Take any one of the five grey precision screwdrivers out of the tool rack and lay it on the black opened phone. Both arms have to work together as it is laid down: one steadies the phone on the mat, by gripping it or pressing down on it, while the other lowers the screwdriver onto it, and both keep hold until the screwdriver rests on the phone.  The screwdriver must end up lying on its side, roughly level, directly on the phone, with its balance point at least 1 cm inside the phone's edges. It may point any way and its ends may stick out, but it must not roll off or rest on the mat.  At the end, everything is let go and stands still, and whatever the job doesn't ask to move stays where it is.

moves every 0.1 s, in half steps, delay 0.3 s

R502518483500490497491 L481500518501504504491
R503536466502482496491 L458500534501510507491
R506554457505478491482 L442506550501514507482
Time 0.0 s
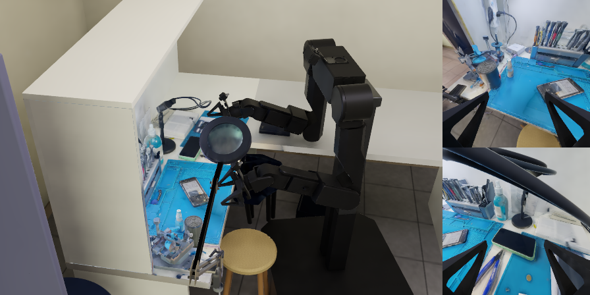C534 R489771700406533490488499599099e603785725 L502777584409539487485499599099e617786590

R507568455506476488482 L432502550500514510482
R506564454504476489482 L437504549502514509482
R500558456506476488482 L438510551502514509482
R491548451505474491482 L437508549502514509482
R482536453505476493482 L438508551501514507482
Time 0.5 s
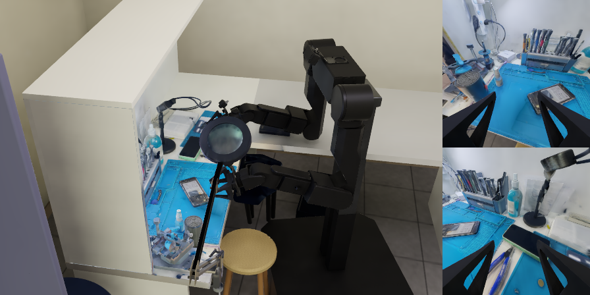C534 R490779689411537473470497595068e601785728 L491776595405531496496498600068e610786591

R470520450503476495482 L436506552502512509486
R466516445505476493482 L436506552502514509492
R463518448505476493482 L436510552501514507500
R461516446503476495482 L438508548501512507500
R461520449505476493485 L438508551501514507500
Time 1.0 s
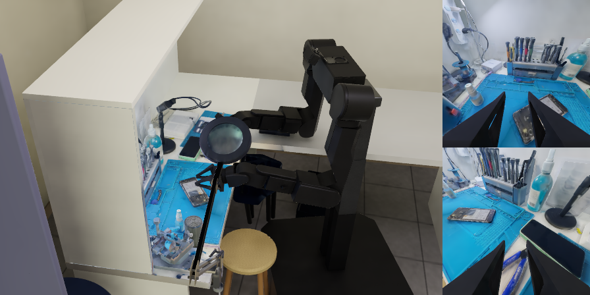C534 R488788676422544455449497586030e593783731 L477776607403521508508497600038e599785592

R464520449505476493489 L439508552501514507500e437480492
R464518449505478493493 L437508549501514507500e433478490
R464520449504478492500 L438508548498514507500
R465518451505478493500 L442512537499510506500
R472512469503488495500 L460510527500508503500
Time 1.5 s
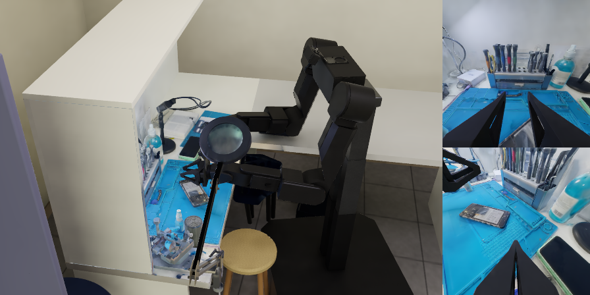C534 R481792661436549440431498572000e578780730 L463776620403511520520497598038e586782593

R479508474502490496500 L469510528500508500500
R486508467502488496500 L469506522500506503500
R481504464500488497500 L466502525500506503500
R480498470499490498500 L471500524500506503500e462480492
R484502477500494497500 L477502516e468482490
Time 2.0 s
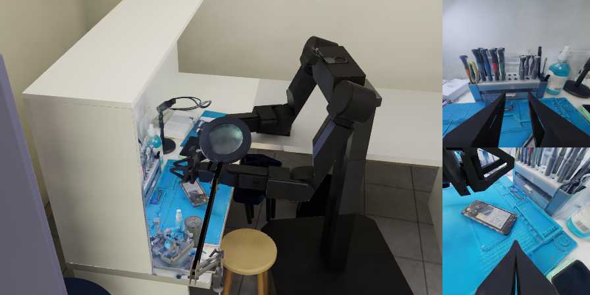C534 R477796654447555435421498562000e566777728 L454778627404506527527498596038e576778593

R488502479500494497500 L481504508496504501500
R489498478499494498500 L482504497
R487496477499494498500 L480502498498502501500
R488496479499494498500 L480500501
R488496479 L481500502498502501500
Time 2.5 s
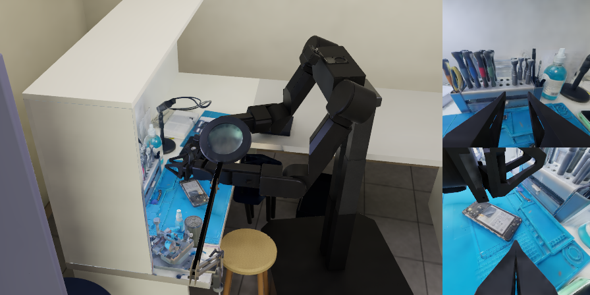C534 R475798650453556432418499557000e561775726 L450778632405504531531499595038e570775593

R490494485 L487498500
R493494488 L492500499
R492492491 L494498499
R492492491 L494498499
R492490491 L494496499
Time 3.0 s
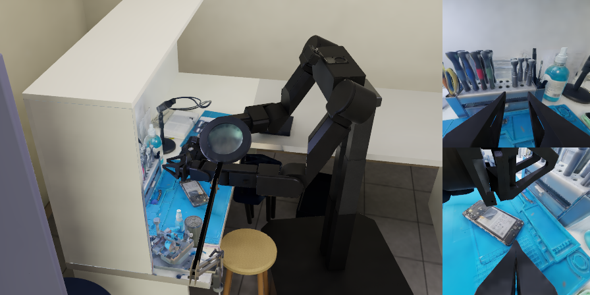C534 R474798648455556431416500555000e558773725 L448778633405503532532499595038e567774593

R492490491 L493496498
R495492491 L493496498
R499498496 L496498498
hold
hold
hold
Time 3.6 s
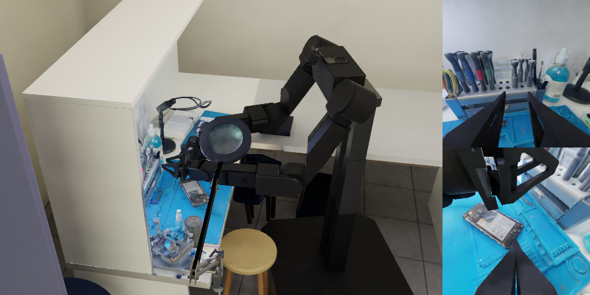C534 R473797647455556430416500554000e557773724 L447777633405503532532500595038e565772593

hold
L475500507
L456498513
L453496515
L461494519
L471508516
L476512512
L479506512
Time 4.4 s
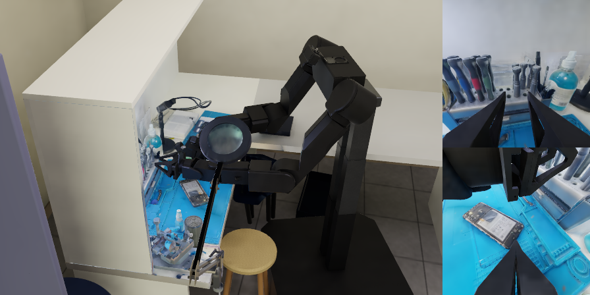C534 R473797647455556430416500554000e557773724 L439776635405501532532500595038e558768595

L482502510e474478500
L490502510e482482497
L491504508
L487506497
L483506498
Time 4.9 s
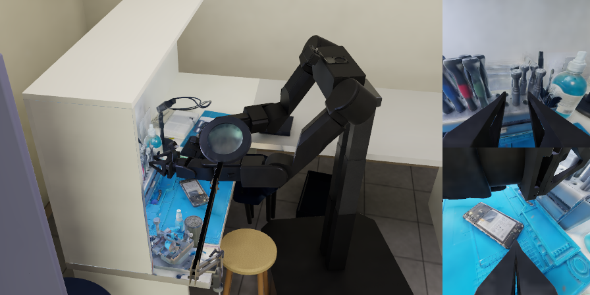C534 R473797647455556430416500554000e557773724 L435777638406502533533499594038e552763596

L486500501
L494502508
L498500510
L501502507
L501498507
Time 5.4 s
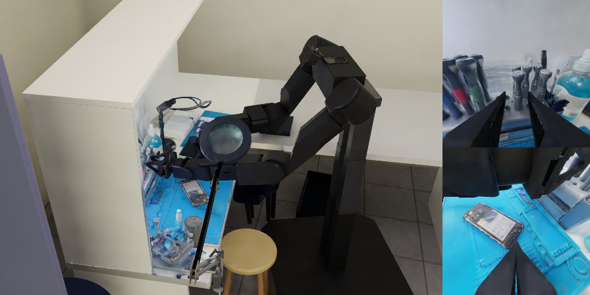C534 R473797647455556430416500554000e557773724 L432778637405503532532500595038e549760596

L499496506
L501496507
L499496506
L499496506
hold
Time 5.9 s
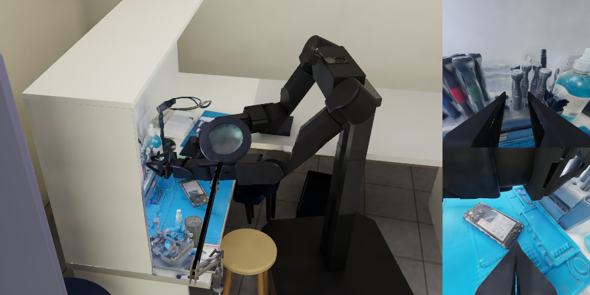C534 R473797647455556430416500554000e557773724 L432778637405503532532500595038e549760596

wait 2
L500498500500500500491
L500498500500500500491
L500500500500500500482
L500500500500500500482
L500500500500500500485
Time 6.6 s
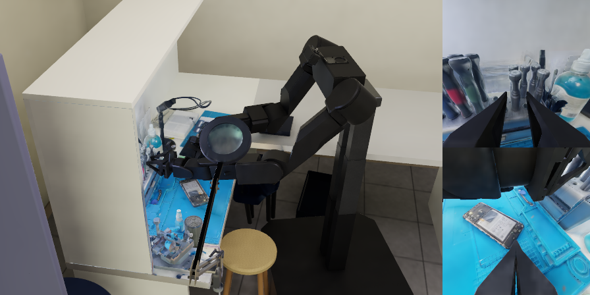C534 R473797647455556430416500554000e557773724 L432778638405503532532499595029e549760597

L500498500500500500489
L500500500500500500489
L500500500500500500494
L500500500500500500494
L500500500500500500494
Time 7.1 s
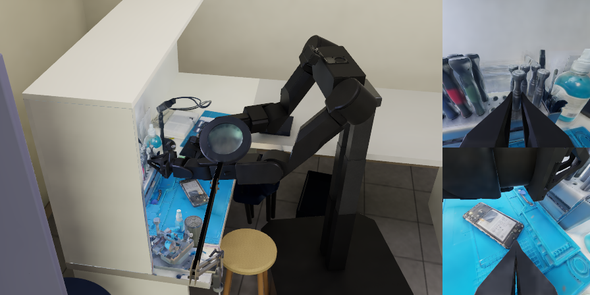C534 R473797647455556430416500554000e557773724 L432778638405503532532499595014e549760597

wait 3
L499496498
L499492496
L498482494
L498474494
L496460493
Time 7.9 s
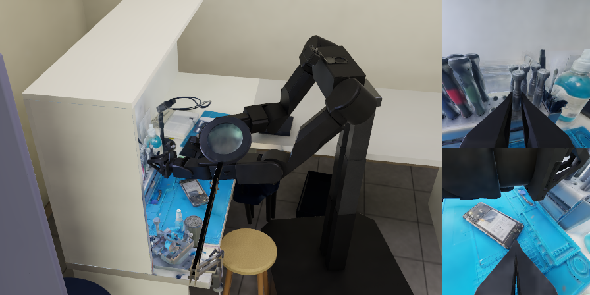C534 R473797647455556430416500554000e557773724 L432778638405504532532500595014e549760597

L498452494
L498432494
L500418490e501496479
L500442484502498506490e499496477
R495500478 L518464478491500492490
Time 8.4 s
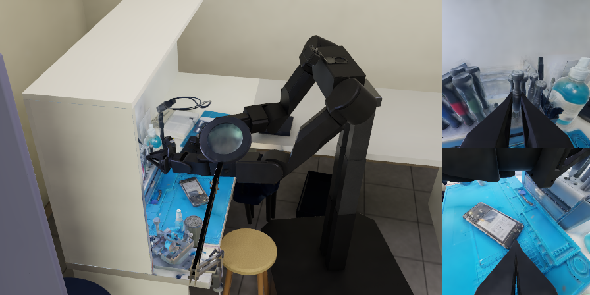C534 R473797647455556430416500554000e557773724 L431770639406506533533500594014e549760595

R491502458 L533482471490500472490
R489502439 L547474462493500475490
R490500434 L550500457490500472490
R494508461 L552524453490498469490
R499516486 L549532450489498468490
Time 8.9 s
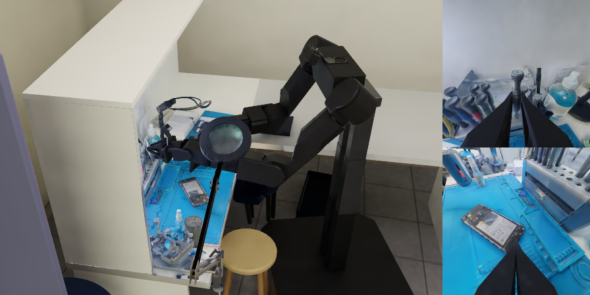C534 R471797641455555430416501555000e556773721 L435761635408523533533500594013e551760590

R500524500 L550534454489498468490
R500524503 L550534454489498468490
R501524502 L551536458492498468490
R501522502 L551540458489498468490
R501520502 L552542463489498468490
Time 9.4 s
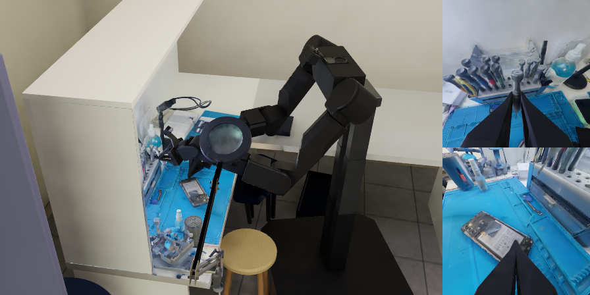C534 R470800636455555429416501554000e553772716 L447769626421554528534500594013e555762584

R501518502 L553540467491498466490
R502514499 L557542474489498465490
R502514499 L558542476488500466490
R500512500 L559544483488500466490
R501514502 L561546484489500465490
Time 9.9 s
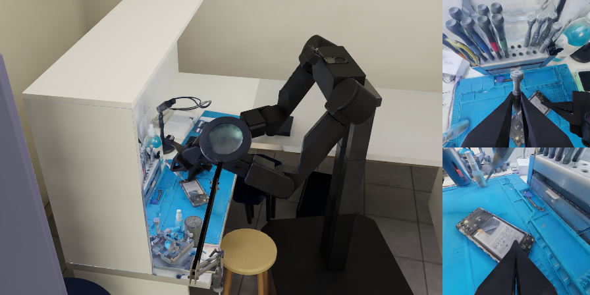C534 R471803636455555429416501554000e553772716 L459777619442579520532500595013e557763580

R500514500 L560548488489500465490
R500516500 L555548489488500466490e501492479
R501516502 L535536489492500478490e499486473
R503514503 L527534483489500480490
R504514502 L525530483489498478490
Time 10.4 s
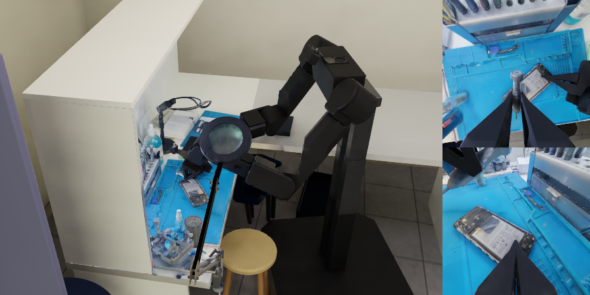C534 R470804636455554429416501554000e553772716 L473786618470594513533498594013e556761577

R504514502 L520530481486500480490
R504516502 L510520474488500489490
R504514502 L510520481493498488490e482466478
R504514502 L514524486495498484490e481462480
R504514502 L505518475488498489490
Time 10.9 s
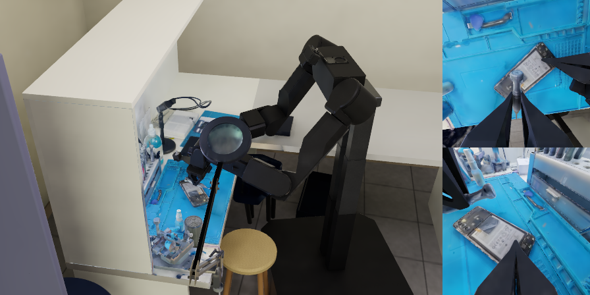C534 R470804636455554429416501554000e553772716 L479792617484598506534500594013e552753571

R504514502 L505516478492496491490
R504514502 L510520484496498488490
R504514502 L509520482496498488490
R504514502 L504516476492496491490
R504514502 L504510479495496494490e490476488
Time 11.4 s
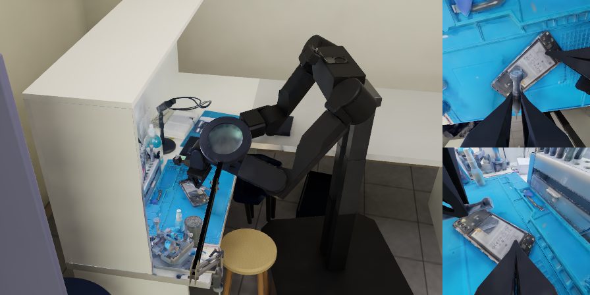C534 R470804636455554429416500554000e553772716 L482796618494600504534498594013e548748569

R504514502 L502508480e496484488
R504514502 L498504478
R504514502 L499504483
R504514502 L499504486
R504514502 L499504486
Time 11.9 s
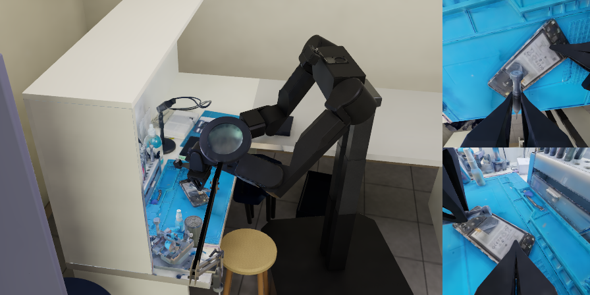C534 R470804636455554429416500554000e553772716 L483798617498600502534499594013e546744568

R504514502 L500502487
R504514502 L499502493
R504514502 L500500497
R504514502
R504514502
R504514502
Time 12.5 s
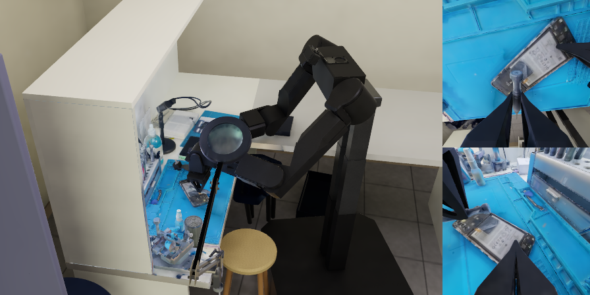C534 R470804636455554429416500554000e553772716 L483798615499600501533500594013e546744567

R504514502
R504514502 L498512501
R504514502 L495522504
R504514502 L498526504
R504514502 L502524509e484480503
R504514502 L506522513e483476501
R504514502 L499514496493504501490
R504514502 L497514490
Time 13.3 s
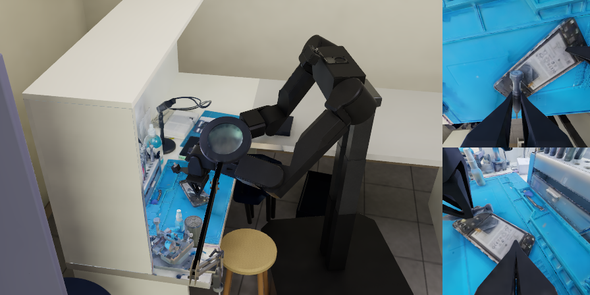C534 R470804636455554429416500554000e553772716 L482802616499600503532497595013e546744567

R504514502 L501520494
R504514502 L503518500e490484500
R504514502 L505514503e492484499
R504514502 L506510498
R504514502 L505508496
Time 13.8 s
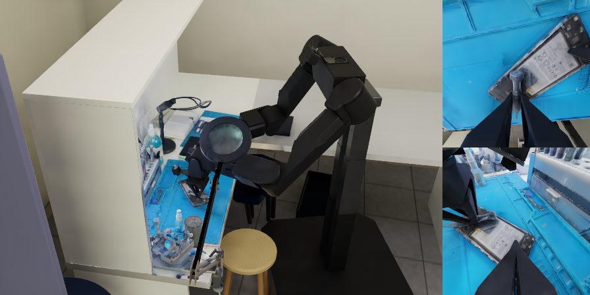C534 R470804636455554429416500554000e553772716 L481804616498600503532498595013e544741568

R504514502 L505510496
R504514502 L505510496
R504514502 L503506497
R504514502 L503506497
R504514502 L504506499
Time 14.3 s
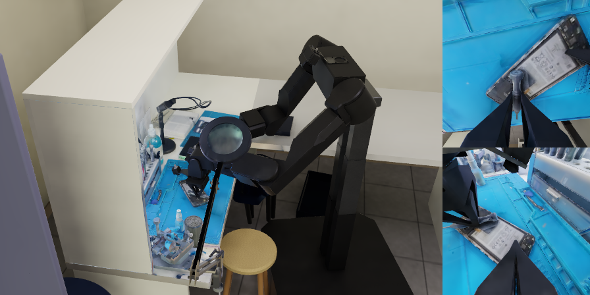C534 R470804636455554429416500554000e553772716 L481804616498600501533500594013e542739568

R504514502 L504506499
R504514502 L504506499
R504514502 L504506499
R504514502 L504506499
R504514502 L504506499
R504514502 L504506499
R504514502 L504506499
R503510500 L503502500502500499519
R500506500 L500498500502498499519
R499504498 L497494500502498499516
R499502498 L494488499e486472496
R497494497 L494476499e484464493
R493486495 L493466498
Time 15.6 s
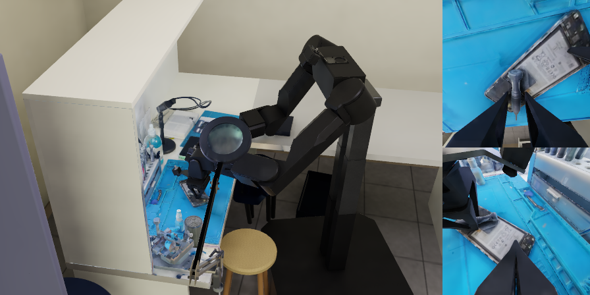C534 R470804636455555430416500554000e553772716 L482805616499600501533500594030e542738568

R497470500 L491444505502504509500
R501454504 L489426509505504516500
R512432521494500502500 L484410515510506528500e501454458
R522418534492500506500 L478404521512506534500e503452456
R518448535495500507500 L484422518506508523500
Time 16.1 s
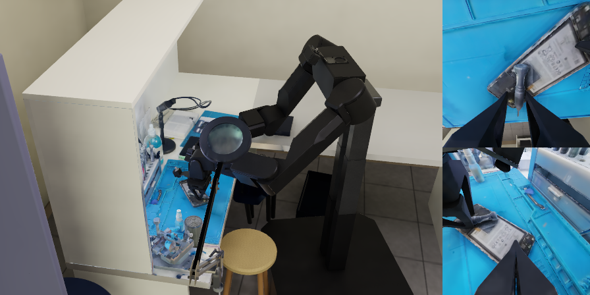C534 R470803636457559432416500554000e553772716 L484803613499600500530500595031e542735565

R511478517495500504500 L491452520504508512500
R504488502 L491470520502506506500
R506492501 L490472519502506506500
R506492501 L490472519502506506500
R506492501 L490472516502504506500
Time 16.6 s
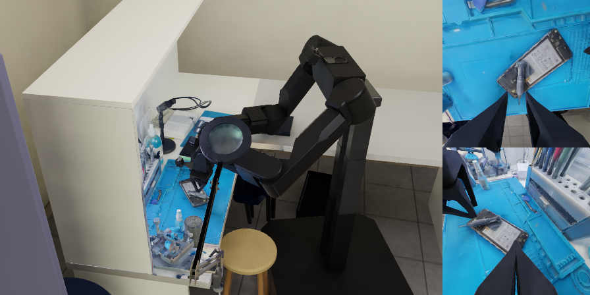C534 R472794640456558431416499553000e555773719 L482794613487599504530500595031e544730558

R504494502 L490474513502504506500
R503496500 L492480512
L497492505
L499496506
L499498506
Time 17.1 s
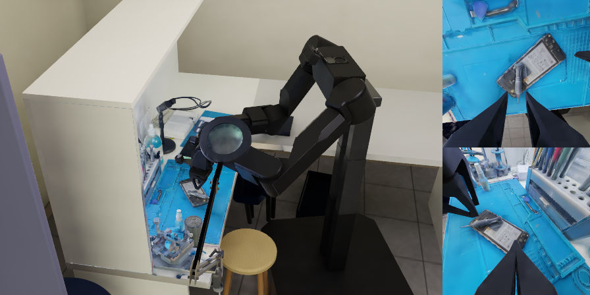C534 R473793640456556430416500554000e556773720 L481791614484599505532500595031e543730558

L499498506
hold
hold
hold
hold
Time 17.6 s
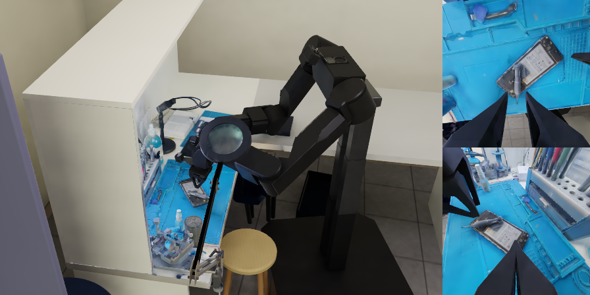C534 R473792640456556430416500554000e556773720 L481791615484599506532500595031e543729559

hold
hold
hold
hold
hold
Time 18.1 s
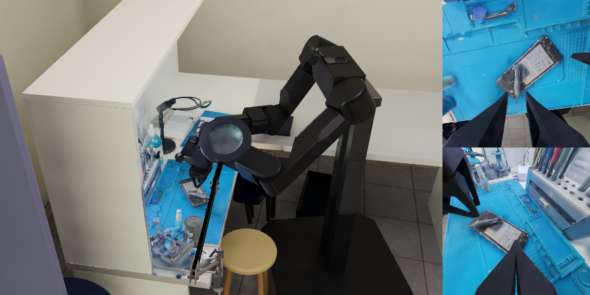C534 R473792640456556430416500554000e556773720 L481791615484599506533500595031e543729559

hold
hold
hold
hold
hold
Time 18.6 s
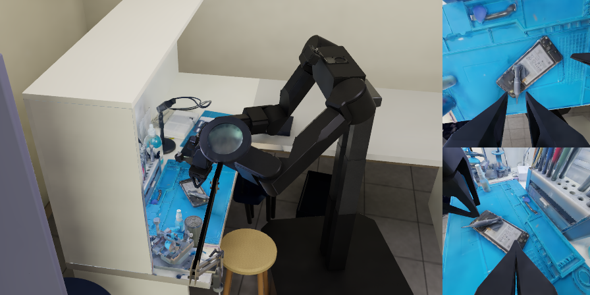C534 R473792640456556430416500554000e556773720 L481791615484599506533500595031e543729559

done
